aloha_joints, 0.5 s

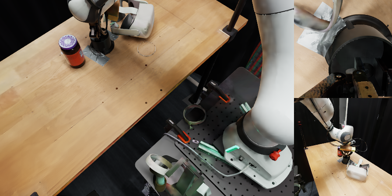R joints -1 41 12 -97 -10 139 -34, 665 118 54, 0 0 -100, -75 66 0, 19. Camera 44 380 770, 35 -29 -89, -65 -76 0
[-0.013, 0.710, 0.208, -1.698, -0.175, 2.417, -0.591, 0.22]

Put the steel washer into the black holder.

[0.002, 0.731, 0.181, -1.693, -0.171, 2.431, -0.621, 0.00]
